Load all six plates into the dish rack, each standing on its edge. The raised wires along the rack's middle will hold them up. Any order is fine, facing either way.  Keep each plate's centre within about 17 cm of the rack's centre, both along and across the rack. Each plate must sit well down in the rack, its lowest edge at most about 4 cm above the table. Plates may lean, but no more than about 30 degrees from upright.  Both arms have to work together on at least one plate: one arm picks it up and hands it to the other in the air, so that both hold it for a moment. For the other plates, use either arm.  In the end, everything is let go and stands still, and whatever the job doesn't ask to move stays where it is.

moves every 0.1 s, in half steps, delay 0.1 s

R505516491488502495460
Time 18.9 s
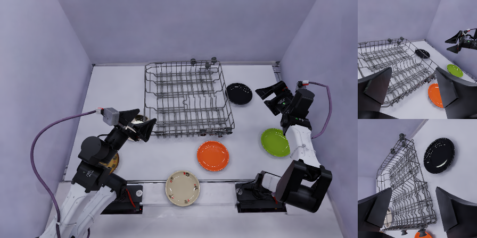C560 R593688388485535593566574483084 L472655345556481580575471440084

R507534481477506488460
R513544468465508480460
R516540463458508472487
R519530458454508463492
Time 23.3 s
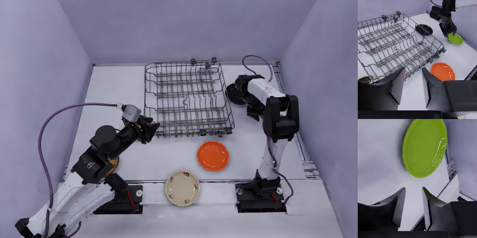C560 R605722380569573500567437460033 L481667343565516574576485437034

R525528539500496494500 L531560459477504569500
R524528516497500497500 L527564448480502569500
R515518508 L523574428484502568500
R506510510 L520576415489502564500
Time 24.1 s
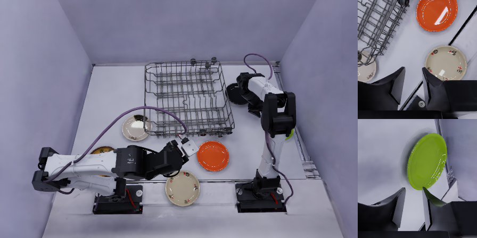C560 R608726383570571498565435461033 L500694312548571551553523418034

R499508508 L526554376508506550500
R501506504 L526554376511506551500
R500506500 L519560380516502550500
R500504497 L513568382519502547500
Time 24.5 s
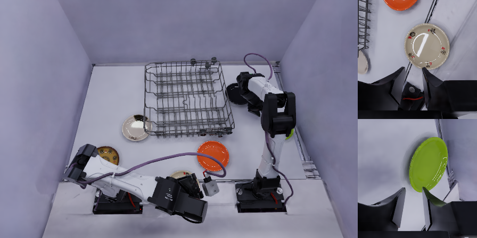C560 R609726385570571501566436461033 L507706288531581549533539414034

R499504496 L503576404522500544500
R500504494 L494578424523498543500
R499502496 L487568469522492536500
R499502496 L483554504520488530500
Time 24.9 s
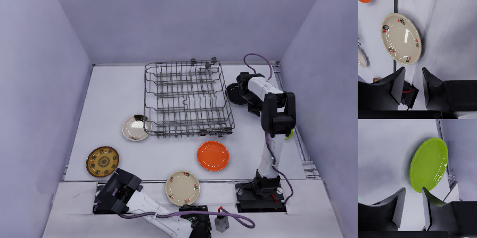C560 R609727385570571500566435461033 L510722272515581557518555418034

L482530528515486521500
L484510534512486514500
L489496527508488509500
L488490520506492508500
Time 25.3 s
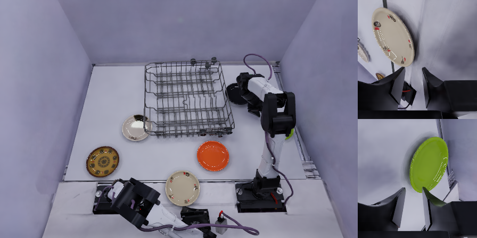C560 R609727385570571500566435462033 L509728275506579561518560422034

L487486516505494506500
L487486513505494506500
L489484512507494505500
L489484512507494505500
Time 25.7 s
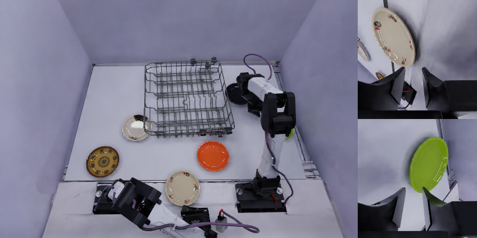C560 R609727385570571500566435462033 L509728275505578562518560422034

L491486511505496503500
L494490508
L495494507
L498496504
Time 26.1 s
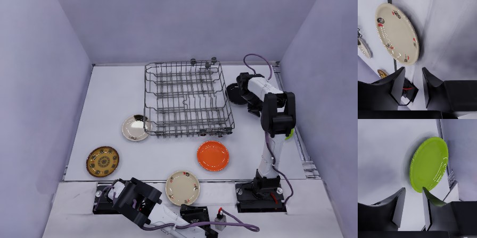C560 R609727385570571500566435462033 L507727276502577563518562424034

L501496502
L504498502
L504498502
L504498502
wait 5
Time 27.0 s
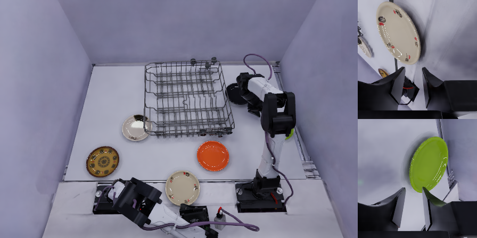C560 R609727384570571500566435462033 L507727277502577564518563424034

R505518496494502500500 L508518506501498504500
R508536494487502500500 L513536513505494509500
R512550490483504499500 L514542514505492512500
R518556487482506500500 L512546514506494513500
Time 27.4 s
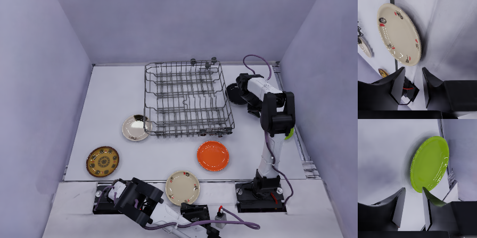C560 R609730383570571496565433465033 L509729278499576565519564426034

R522540489487506500500 L506538510505496512500
R525524489492508499500 L505530506502496509500
R523510494497508500500 L506526510504496507500
R519508495497506500500 L504526517502494509500
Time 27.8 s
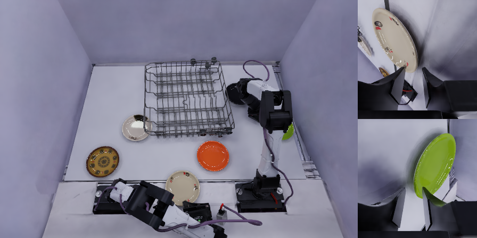C560 R612735381571570490564431467033 L509734280493574567518567428034

R515508496 L500524518502494509500
R510506497 L499520517501494507500
R507504499 L498514510501496504500
R504506499 L498512504
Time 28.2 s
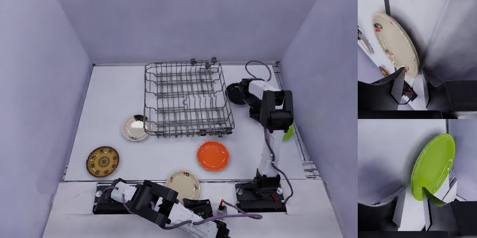C560 R613736381570570488563431466033 L509735284489573567519568429034

R506504500 L498512501
R506506500 L497512500
R506508500 L497512500
R504510499497502500500 L497512500
R503514500496502501483 L497516500501500504500
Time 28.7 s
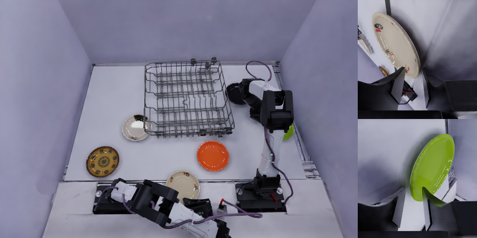C560 R614736381571569488563430466033 L509735284489573567520568429034

R501518502496502501483 L497518500502500506500
R500514503497502503471 L498518501501500507483
R498506507503502503483 L498516501502500506483
R495498509507502505491 L500510500500500503471
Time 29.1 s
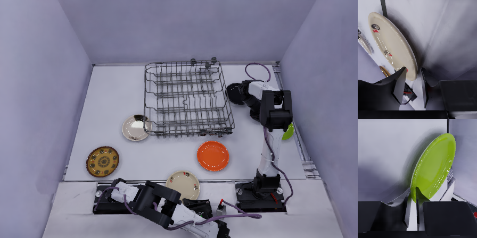C560 R615738379572567485562427470005 L509738284487572568518569430017

R492492512511502507500 L502506499500500503483
R492476512515502506500 L503498497499500498491
R492462512519502507500 L503492497497500497495
R483438511525502511496 L503476497495500491495
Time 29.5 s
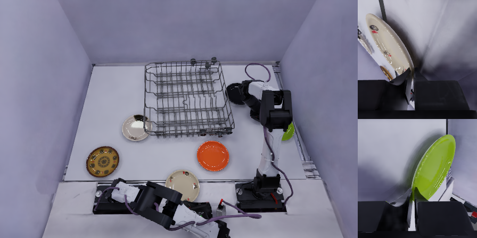C560 R615737379572567485562427470005 L509738284487572568517570430006

R476416515531500516496 L503460497493500488495
R447394521536494524496 L507434502489502478495
R421382522538488533496 L508410509488502471495
R385380521534478544496 L507388536488502463495
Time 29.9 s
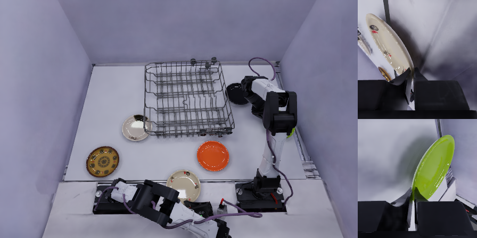C560 R613726381568573494566436460005 L510733284493575566523565428006

R353380524534468553496 L506376560489500462495
R337376533533462558496 L504372596492498460495
R335370540537458563496 L505372618495496457495
R340364540538456564496 L504378630497496456495
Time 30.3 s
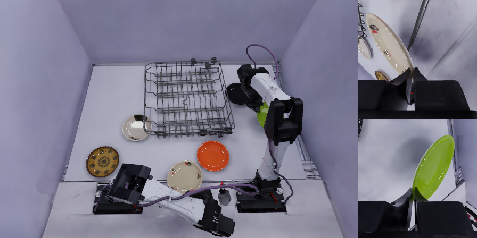C560 R593711386550585515583458463005 L512714295507580559540553425006

R345362539540454566496 L507382633497498453495
R345360539542452566496 L513386630497500450495
R343358537542450566496 L518388631496500446495
R339356538545448569496 L522396633494502440495
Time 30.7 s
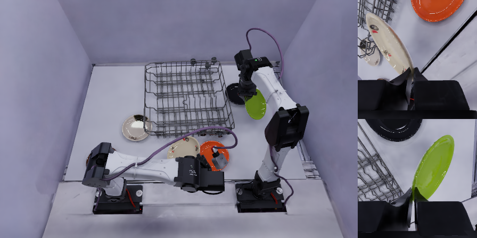C560 R575696391522591535596487474005 L510696318520578559557540428006

R335352540546448571496 L530402632490504435495
R329358542549446574496 L532416638491506430495
R321360548551446577496 L536424642491508424495
R315374556551444580496 L535436648493508420495
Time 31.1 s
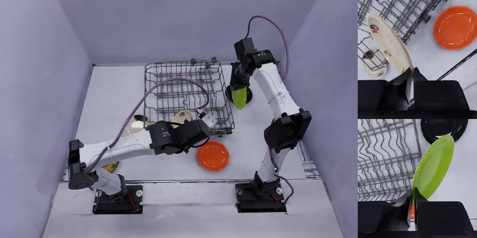C560 R557684396490587548598516492005 L507685343534573559573518435006

R311378562554442583496 L539438652496508414495
R313398563549442584496 L542438653498508413495
R314420562544442583496 L545436656501508411495
R331470548529446572496 L542446658499508415495
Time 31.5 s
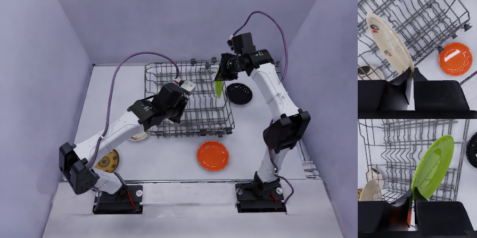C560 R537676404455570555588545515005 L503682369549563560582489444006

R350506532516448562496 L534458662497508416495
R388526516506460545496 L520472648495506426495
R419528506503470531496 L509472636499506433495
R442506499505480522496 L513478596501508452495
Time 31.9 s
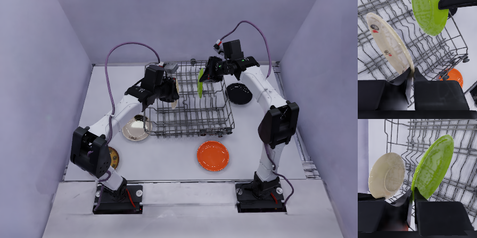C560 R525689408438565545577559522005 L497691393558557558582461458006

R451488497508484519496 L517488564504510465495
R453468500511484519496 L529484531508512478495
R453460500514484520496 L531480516511514483495
R456456500514484520496 L535466507513514484495
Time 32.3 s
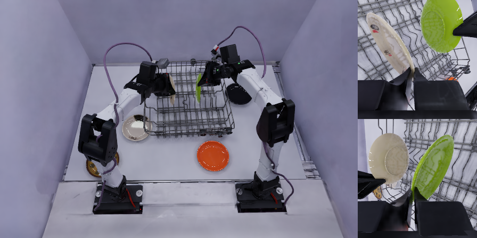C560 R524694407438566542577560520005 L495698401559557557580453464006

R456454500515484518496 L535460507516514484495
R456452500515484518496 L534458506516514484495
R456452500515484518496 L534458506516514484495
R459454501515486518496 L534458506516514484495
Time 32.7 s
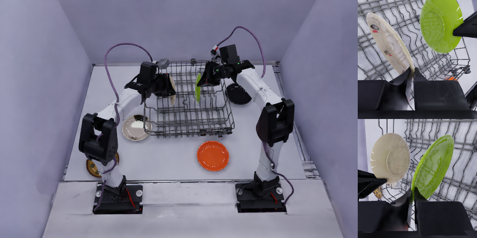C560 R523693407436565542576561522005 L495698401560557557580452464006

R469458503513488515496 L534458506516514484495
R480466504510492512496 L529462507514512486495
R493474504508496506496 L522468508514508488495
R498482504505500503496 L516474507509506492495
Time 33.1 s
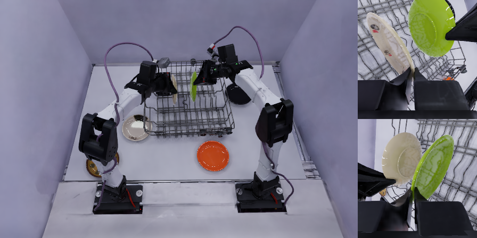C560 R518690407430559541571565528005 L497695401565552556576450459006

R503488503 L509482505507504496495
R504490502 L504492502
R504492502 L501496502
R506494500
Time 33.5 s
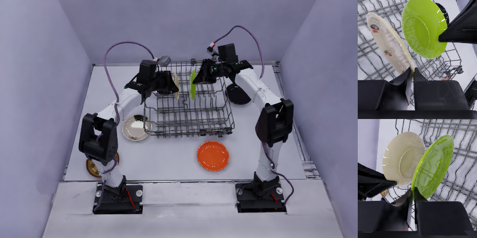C560 R518689408429557541570565529005 L499693402567549556574449456006

R504496499
R504500499
R504500499
R504500499
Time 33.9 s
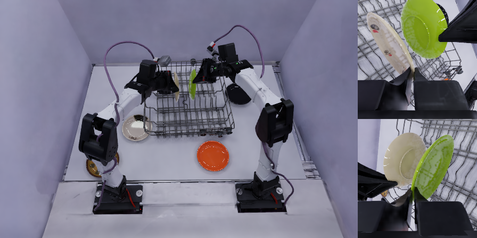C560 R518688408429557541570565530005 L499693402567548556574449456006

R504500499
R504500499
R504500499
R504500499
R504500499
R504500499
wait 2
